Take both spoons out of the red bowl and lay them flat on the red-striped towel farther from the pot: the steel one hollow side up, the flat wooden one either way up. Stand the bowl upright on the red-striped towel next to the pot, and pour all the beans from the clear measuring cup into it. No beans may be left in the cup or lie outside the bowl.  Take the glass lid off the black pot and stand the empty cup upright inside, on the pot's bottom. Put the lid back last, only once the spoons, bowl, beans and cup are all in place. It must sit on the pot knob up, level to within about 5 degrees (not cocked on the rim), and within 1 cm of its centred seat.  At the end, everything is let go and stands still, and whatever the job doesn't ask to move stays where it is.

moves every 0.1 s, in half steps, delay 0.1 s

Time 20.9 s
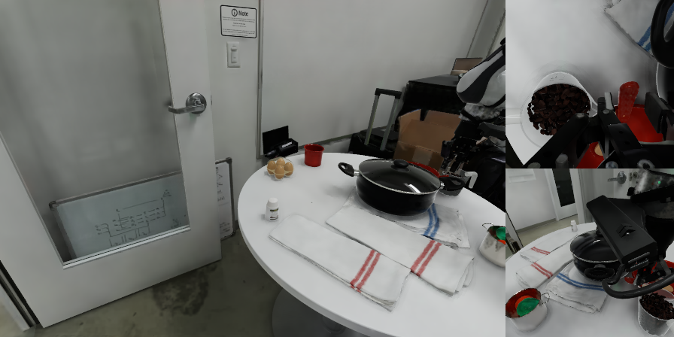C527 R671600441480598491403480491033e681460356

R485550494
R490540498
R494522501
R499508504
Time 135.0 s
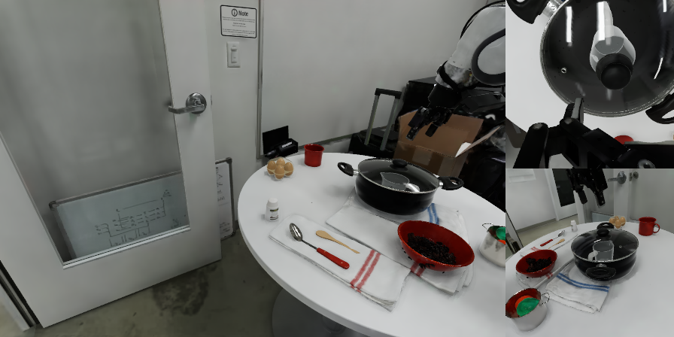C527 R626566428489597523409500458084e674436330

R503496493
R501496496
R500494498
R500492498
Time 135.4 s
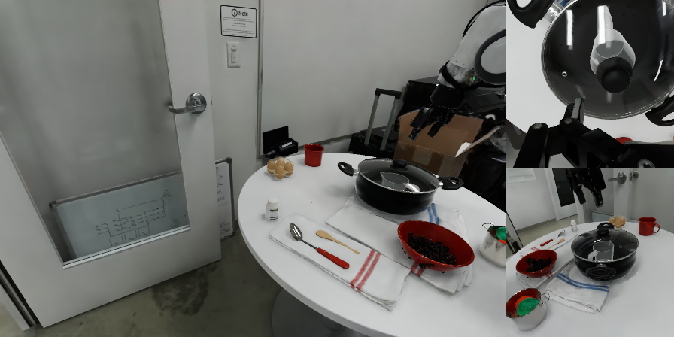C527 R627566427490597522409500458084e675435329

R500494498
R500494498
hold
hold
hold
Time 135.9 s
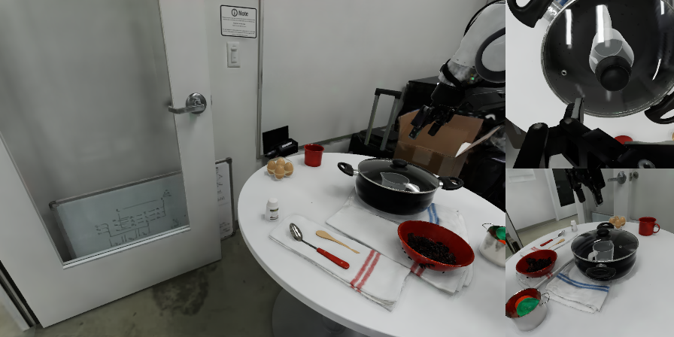C527 R627565427489597522409499458084e675435329

hold
hold
hold
hold
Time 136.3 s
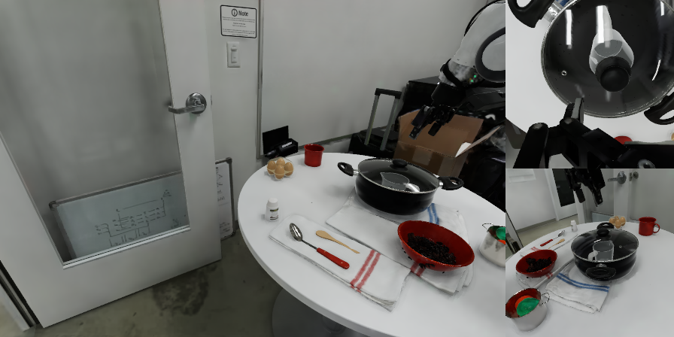C527 R627565426489597522409499458084e675435328

hold
hold
hold
hold
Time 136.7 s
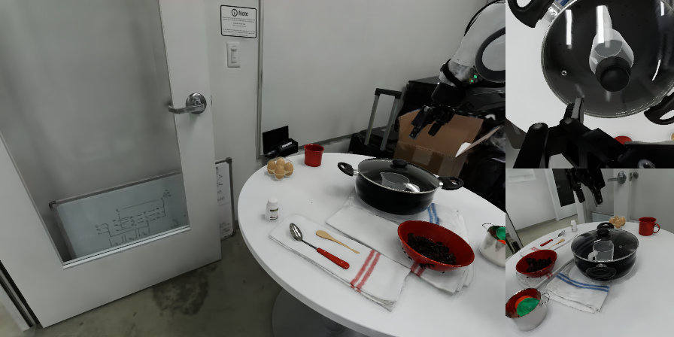C527 R627565426489597522409499458084e675435328

hold
hold
hold
hold
